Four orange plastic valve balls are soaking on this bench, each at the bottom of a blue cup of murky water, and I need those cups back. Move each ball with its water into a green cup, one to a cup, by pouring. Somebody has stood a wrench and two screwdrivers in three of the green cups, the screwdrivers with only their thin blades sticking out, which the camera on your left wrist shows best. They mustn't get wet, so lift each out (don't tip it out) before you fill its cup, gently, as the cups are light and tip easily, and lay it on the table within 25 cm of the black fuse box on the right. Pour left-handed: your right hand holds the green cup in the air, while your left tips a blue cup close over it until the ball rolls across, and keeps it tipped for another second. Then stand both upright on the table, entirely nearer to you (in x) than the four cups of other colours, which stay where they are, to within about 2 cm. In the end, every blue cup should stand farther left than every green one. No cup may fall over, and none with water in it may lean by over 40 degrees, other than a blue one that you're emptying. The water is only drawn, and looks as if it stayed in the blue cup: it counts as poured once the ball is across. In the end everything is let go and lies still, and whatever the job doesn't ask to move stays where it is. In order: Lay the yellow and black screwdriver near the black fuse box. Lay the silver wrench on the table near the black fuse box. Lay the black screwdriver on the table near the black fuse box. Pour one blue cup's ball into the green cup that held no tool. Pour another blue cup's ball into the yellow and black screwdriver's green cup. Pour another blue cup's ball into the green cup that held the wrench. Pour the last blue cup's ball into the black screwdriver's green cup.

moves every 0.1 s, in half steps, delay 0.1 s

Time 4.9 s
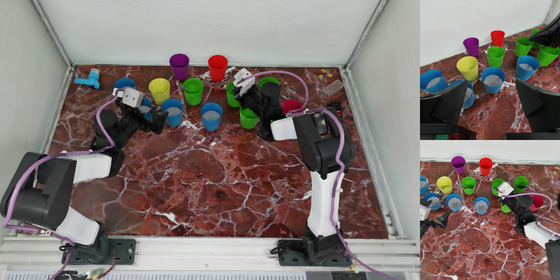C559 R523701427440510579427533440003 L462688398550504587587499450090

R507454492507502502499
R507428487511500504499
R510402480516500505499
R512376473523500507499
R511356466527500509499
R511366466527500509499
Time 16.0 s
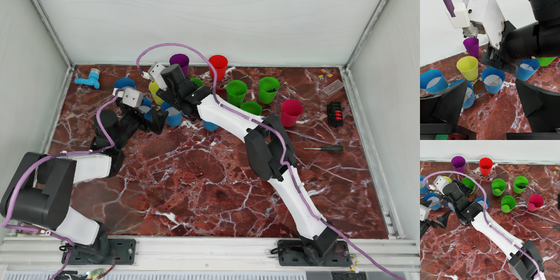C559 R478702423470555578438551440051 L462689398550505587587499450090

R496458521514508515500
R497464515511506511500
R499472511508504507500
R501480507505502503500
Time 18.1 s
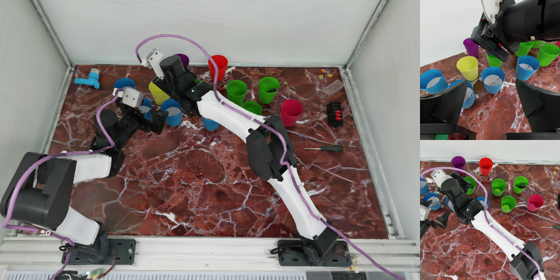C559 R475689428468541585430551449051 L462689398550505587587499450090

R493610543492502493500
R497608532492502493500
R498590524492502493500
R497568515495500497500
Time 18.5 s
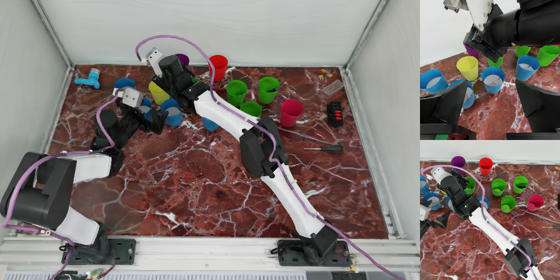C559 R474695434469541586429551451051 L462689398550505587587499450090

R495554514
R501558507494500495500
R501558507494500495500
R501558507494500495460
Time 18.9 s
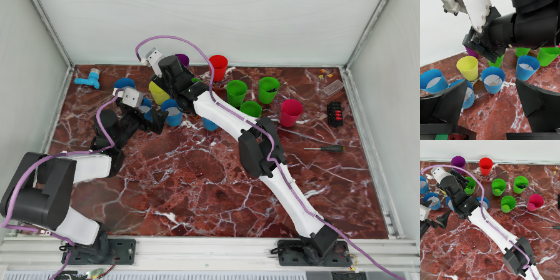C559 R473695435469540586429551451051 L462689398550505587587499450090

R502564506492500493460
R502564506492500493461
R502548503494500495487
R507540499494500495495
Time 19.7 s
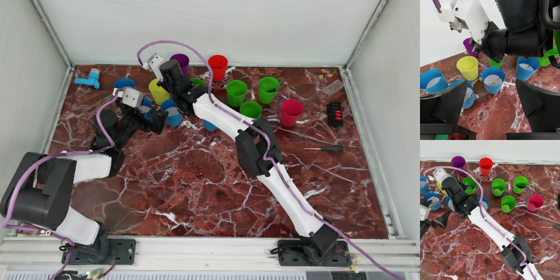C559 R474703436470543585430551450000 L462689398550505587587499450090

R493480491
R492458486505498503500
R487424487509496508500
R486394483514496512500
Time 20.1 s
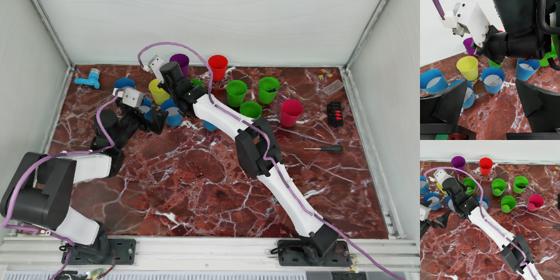C559 R475706436471545584431551449000 L462689398550505587587499450090

R488362481517496515500
R490328477520496520500
R489302476526496523500
R490306475526496523500
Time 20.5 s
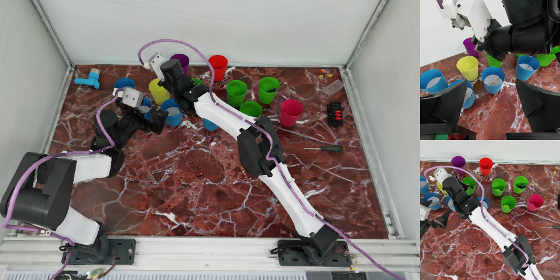C559 R475699435470543585430551450000 L462689398550505587587499450090

R491326472523496520500
R489370476518496516500
R486408478513496513500
R484432480510496510500
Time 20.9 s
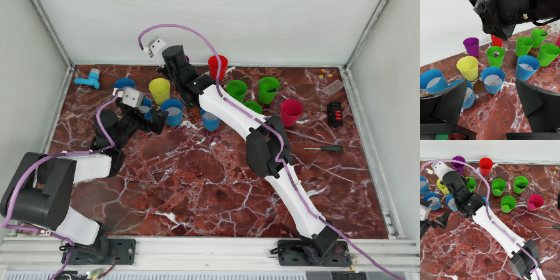C559 R476683434468535588427550453000 L462689398550505587587499450090

R485436481509496508500
R485436481509496508500
R484436480509496508500
R486438483509496508500
R492442486509496508500
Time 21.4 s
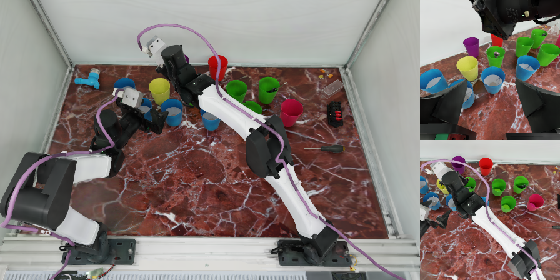C559 R475681433467534588427549453000 L462689398550505587587499450090

R498460494506498505500
R501486502
R501510507
R499522508
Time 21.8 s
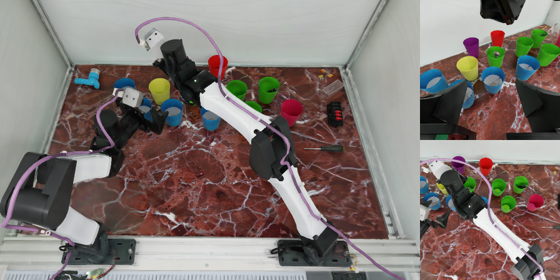C559 R474672431464529589425548454000 L462689398550505587587499450090

R499522508
R501520507
R501520507
R499520506
R499520506
R499520506
R499520506
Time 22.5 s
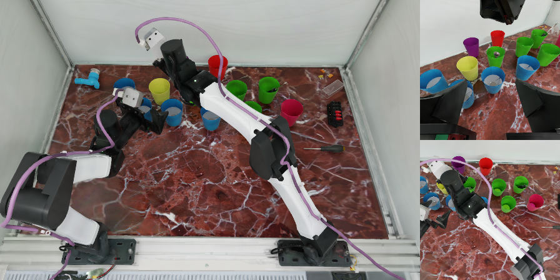C559 R474672431464529589425548454000 L462689398550505587587499450090

R500514503
hold
R499492498
R500492500
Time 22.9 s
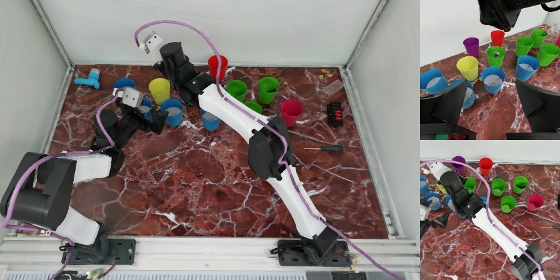C559 R473676431465531588426549454000 L462689398550505587587499450090

R500492500
R502492499
R500492500
R500492500
R500492500
R500492500
R500492500
R514512479495486494540
R526532459486472485540
R549566436476460473540
R568560431474454470515
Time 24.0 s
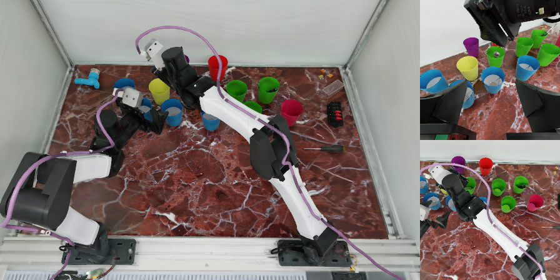C559 R474681429462535585430550448038 L462689398550505587587499450090

R565546447479460473510
R553544461480466478500
R529532472488476484500
R516526472489484489500
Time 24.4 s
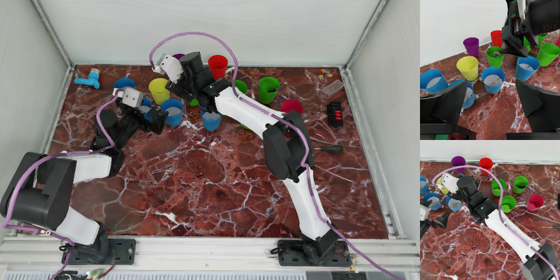C559 R484692423453552572449551430052 L462689398550505587587499450090

R510514474492490493500
R508502478495494497500
R511500481
R511500481
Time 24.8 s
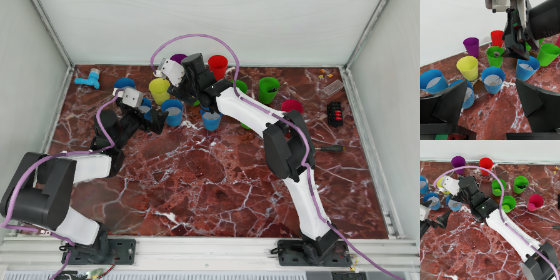C559 R484694422451555568454550427052 L462689398550505587587499450090

R510496484
R508488491
R505484496
R503490500
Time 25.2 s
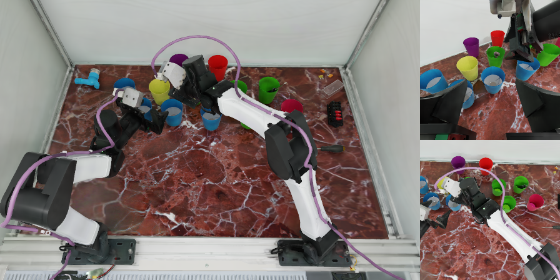C559 R485695419451557566456549425052 L462689398550505587587499450090

hold
R501510502
R501512502
R501510502
R501510502
R501508502
R501508502
R500508503
R500506503
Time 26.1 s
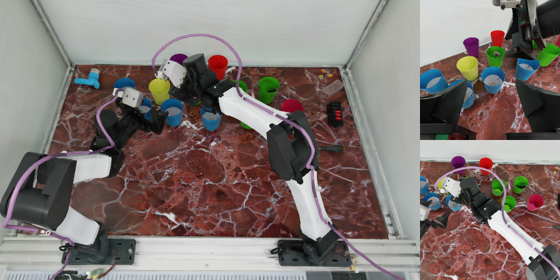C559 R485693419451556567455550425052 L462689398550505587587499450090

R500506503
R493516511
R486526521
R476538531
R468546543
R466542544
R469532542
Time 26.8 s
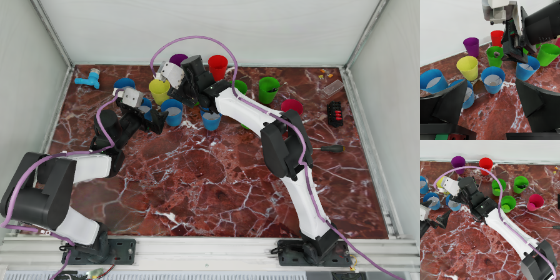C559 R484698422452557566456549425052 L462689398550505587587499450090

R475516532504502502500
R480508526
R486502518
R488500514
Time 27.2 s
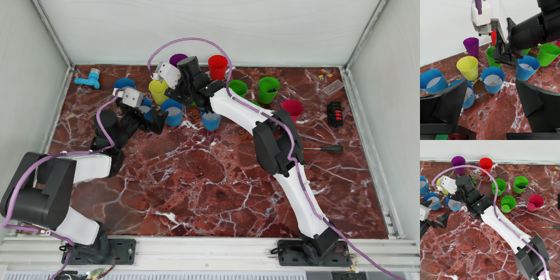C559 R480703426452557566456549425052 L462689398550505587587499450090

R490500510
R490500510
R490502510501500502460
R490502510501500502460
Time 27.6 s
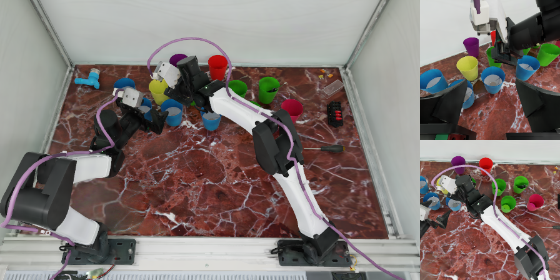C559 R480703427451557567455549425046 L462689398550505587587499450090

R493504508501500502460
R497504502500500500486
R498502501500500500493
R498502501500500500493
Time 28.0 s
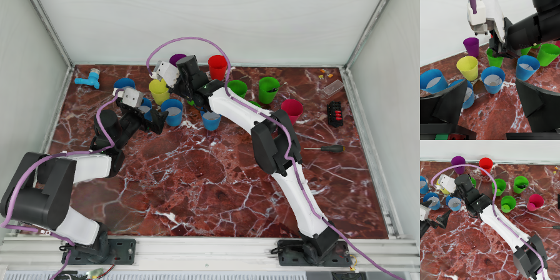C559 R479703428451556567455550426008 L462689398550505587587499450090

R500502500500500500493
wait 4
R499494496
R499486493501500502493
R500468487502500503493
R501450482506498505493
R502422476509498508493
R505396471510498510493
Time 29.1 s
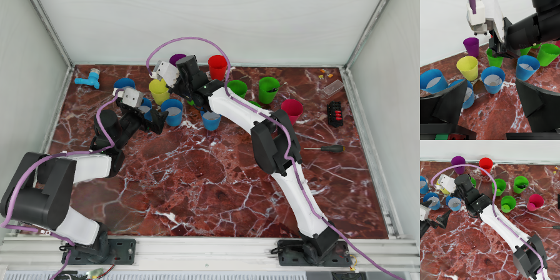C559 R479703428451556567455550426008 L462689398550505587587499450090

R505366468515498513493
R504342466519498515493
R504342466521498517493
R503354468518498516493
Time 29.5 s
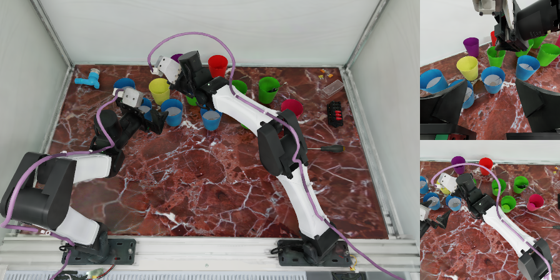C559 R481693426450552569454551428008 L462689398550505587587499450090

R501396472514498512493
R497432474509498508493
R496456475505498506493
R496462478504498505493
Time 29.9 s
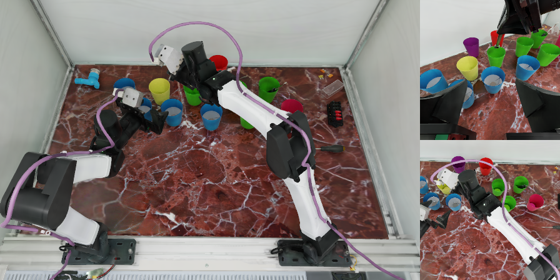C559 R481682425448546571452553430008 L462689398550505587587499450090

R494458479506498505493
R494456479506498505493
R495456481506498505493
R496454488506498505493
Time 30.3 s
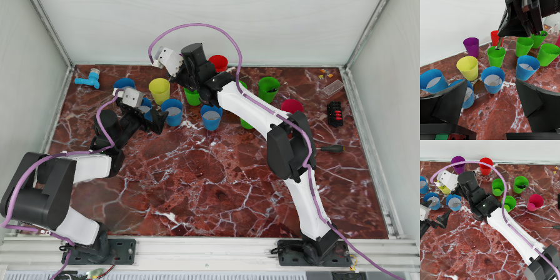C559 R481682423447547571453553429008 L462689398550505587587499450090

R500466497505500506493
R502488503
R502506506
R501512507
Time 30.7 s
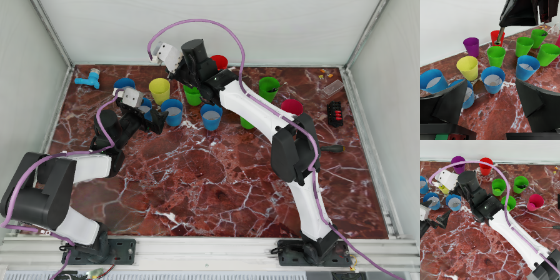C559 R481675421445543572452554431008 L462689398550505587587499450090

R501512507
R501514507
R502512506
R499512506
R500512503
R498514501
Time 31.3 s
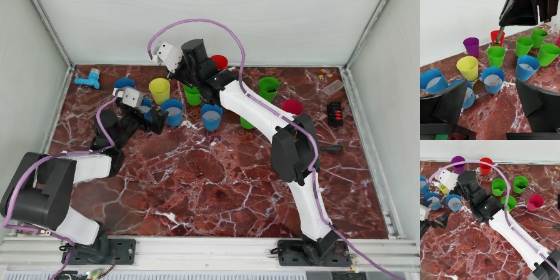C559 R480675421445543572451553431008 L462689398550505587587499450090

R498514501
R523514487495502487493
R547516473489504476493
R590516453486506463493
R627504432486508453493
R658480420489510450493
R672454419495510451493
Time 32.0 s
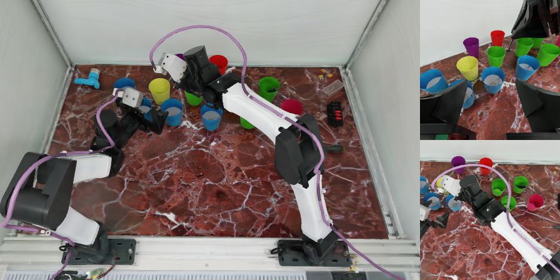C559 R489683415454557568458553426008 L462689398550505587587499450090

R676452421496510450493
R677470418494510447493
R674490415488510443493
R675500412484508441493
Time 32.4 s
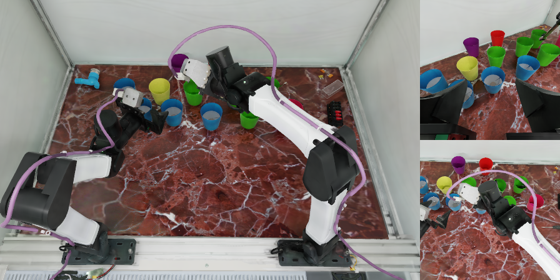C559 R512676404469565569465560428008 L462689398550505587587499450090

R673500416486508443493
R671494417488508443493
R662510432491508443493
R652526445491510443493
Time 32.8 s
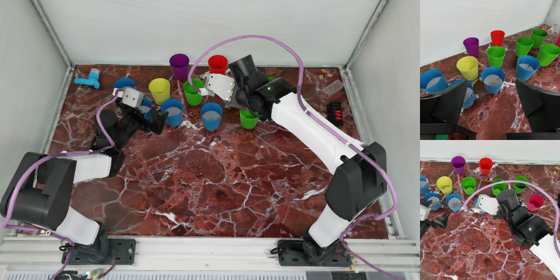C559 R535677394487574566475562426008 L462689398550505587587499450090

R636564473490510442493
R625590494490510442493
R616608509491510443493
R610612521495510445493
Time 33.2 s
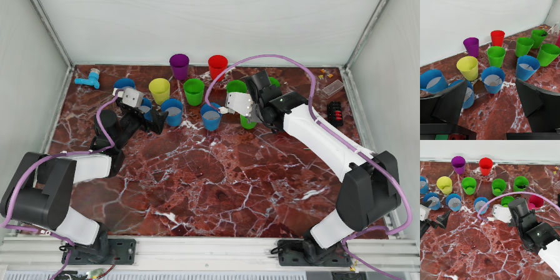C559 R552685389505577563484563424008 L462689398550505587587499450090

R604618526494510447493
R601622525492510448493
R586616519493508455493
R571610513495506461493
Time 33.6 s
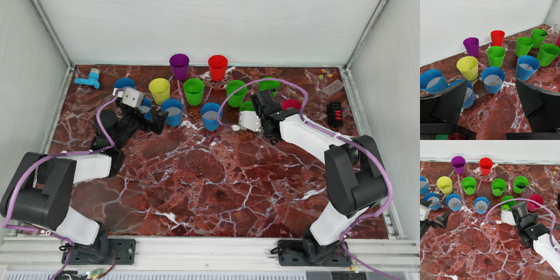C559 R568708391528577557495560420008 L462689398550505587587499450090

R549590505494502469493
R534574499494502477493
R525548496495500481493
R524534492495502484493
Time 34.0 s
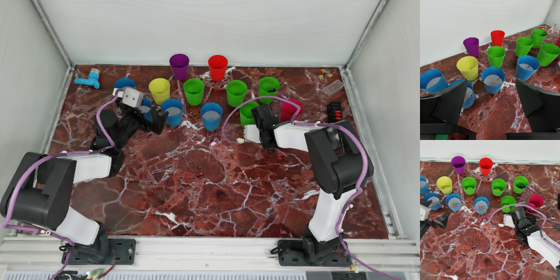C559 R574724392536576554500558419008 L462689398550505587587499450090

R523520490493502485493
R520516487490502487493
R519516482489500489493
R518514481489500489493
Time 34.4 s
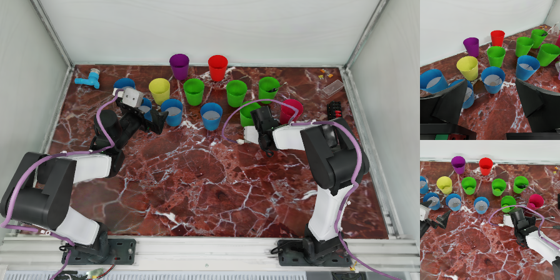C559 R574726393538574556501560420008 L462689398550505587587499450090

R518514481489500489493
R518514481487500490493
R518514481487500490522
R515512483488502491522
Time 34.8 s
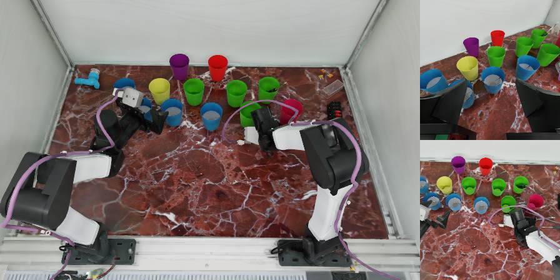C559 R575726393539574555502559419009 L462689398550505587587499450090

R510510484491500495520
R505502491495500497500
R502498496
R500496500
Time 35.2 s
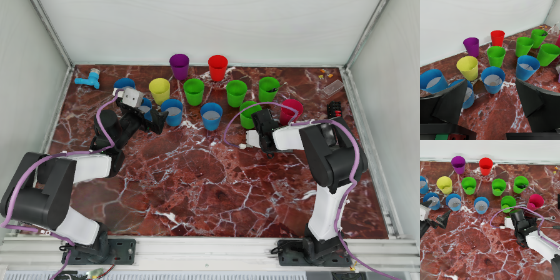C559 R576728390541575551503555417029 L462689398550505587587499450090

R500494503
R498494504
R498494504
R498494504
R498494504
R498496504
R498494504
R498496504
R498496504
R498496504
R498496504
R498496504
R498496504
R498496504
R494478499507500502500
R492460496514498505500
R489436489512494506500
R488424479509490508500
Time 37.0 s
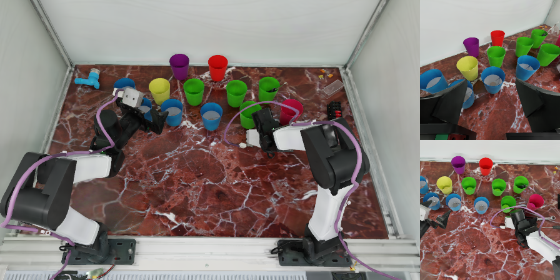C559 R577725390541574553503557418029 L462689398550505587587499450090

R483414485493482511508
R477416490477474513508
R469418522464466516509
R462410558460462521500
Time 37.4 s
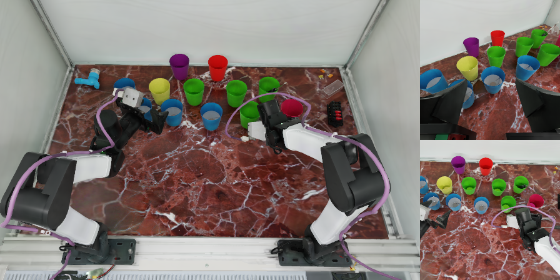C559 R575710390534575557505559420037 L462689398550505587587499450090

R462428585462462522505
R459464593456462522500
R454512594448460518500
R453534593445462517500
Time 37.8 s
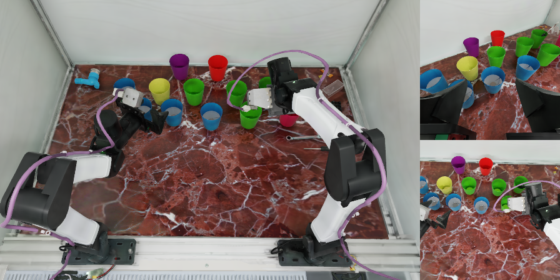C559 R572691405521579557510556418042 L462689398550505587587499450090

R457522597461466518500
R461506599476472518500
R469510557483480514500
R475520520485486510500
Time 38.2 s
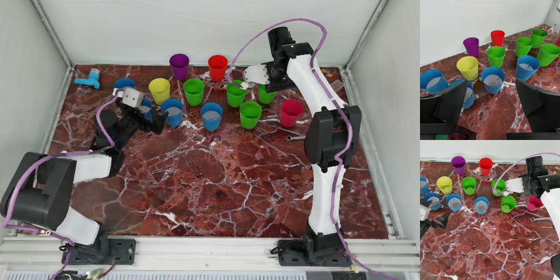C559 R568689428508587548518546413042 L462689398550505587587499450090

R482534486482490506500
R483532485485492507500
R482528494489492506500
R482526496491494507500
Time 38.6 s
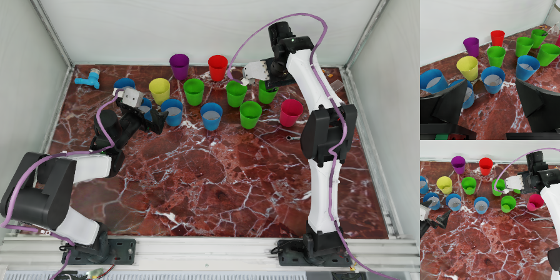C559 R567689428506589545520543412042 L462689398550505587587499450090

R484524500492494506500
R488518501495496504500
R492508503
R497498502
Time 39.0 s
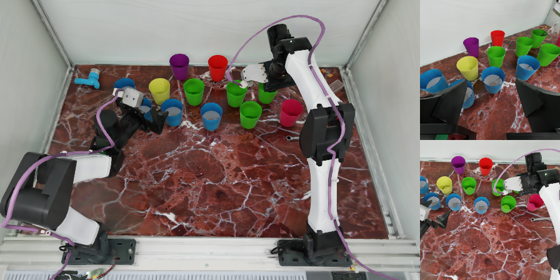C559 R565692428503591541522539411042 L462689398550505587587499450090

R500494503
R500494503
R500494503
R500494503
R501494502
R502494503
R501494502
R501494502
R501496502
R501510507500502500500
R501524512497502500500
R501542517494502499500
R500562520492502499500
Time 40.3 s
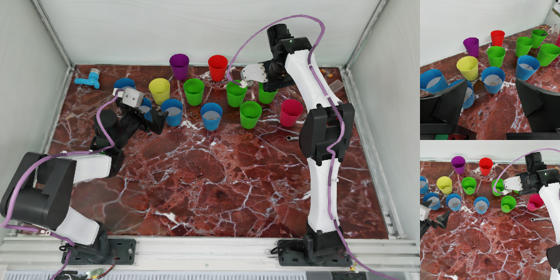C559 R565693429502591541522540411042 L462689398550505587587499450090

R498572517489500499500
R501568514489500499500
R501548514492502499500
R501532512
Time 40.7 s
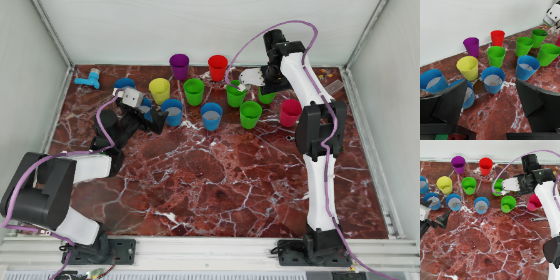C559 R565701431503593537522535409042 L462689398550505587587499450090

R504520505
R505518496
R505518496
R505518496
R505516496494502499460
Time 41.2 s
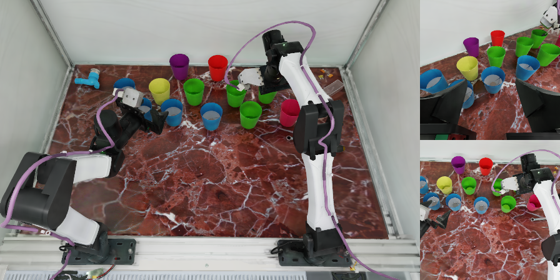C559 R564703433503593537522536409042 L462689398550505587587499450090

R505518496494502499460
R505516496494502499473
R505514494
R505512494
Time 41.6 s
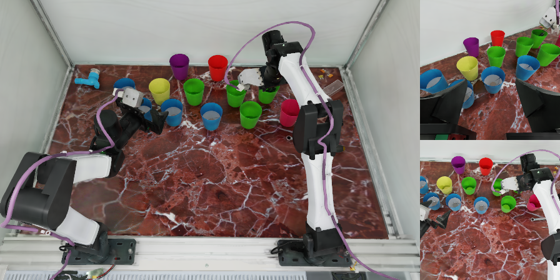C559 R564703433503593537522536409005 L462689398550505587587499450090

R503512495
R503502495497500500497
R502494493500500500497
R501476492503500500497
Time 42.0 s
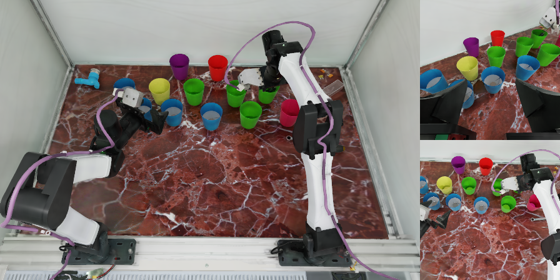C559 R564703433504593537522535409005 L462689398550505587587499450090

R501458489507500502497
R503432485511500501497
R506408478515500503497
R506380472521500504497
R508354471528500506497
R506352475529500505497
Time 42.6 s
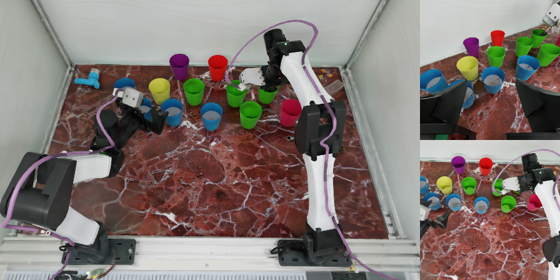C559 R565699431503592538522537409005 L462689398550505587587499450090

R504366476528500506497
R502406480521500504497
R500440484512500503497
R500460487508500501497
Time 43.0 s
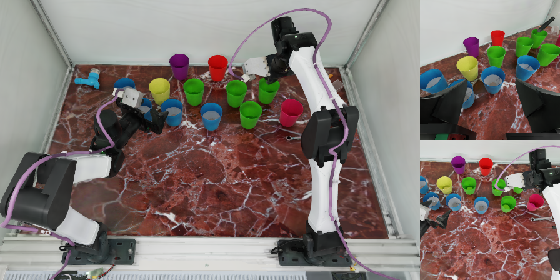C559 R566685429502588547521546413005 L462689398550505587587499450090

R501462492508500501497
R501462492508500501497
R499462493510500503497
R499462493510500503497
R499464496510500503497
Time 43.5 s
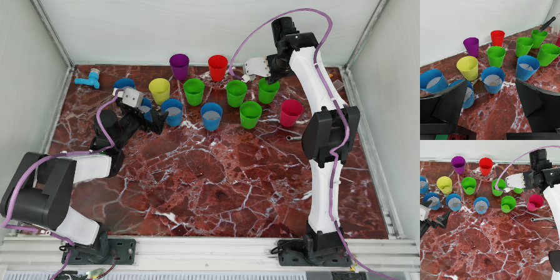C559 R566684428502588547521545413005 L462689398549505587587499450090

R498470501508500501497
R498488504
R498504507
R498508507
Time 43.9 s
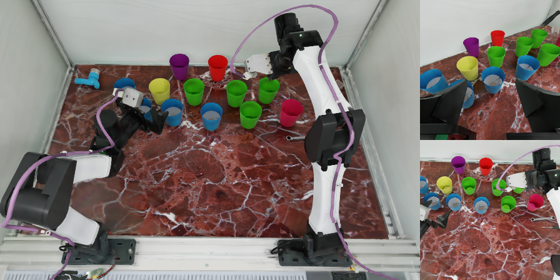C559 R566679427501586550520549415005 L462689398549505587587499450090

R497508505
R498510504
R497510502
R497510502
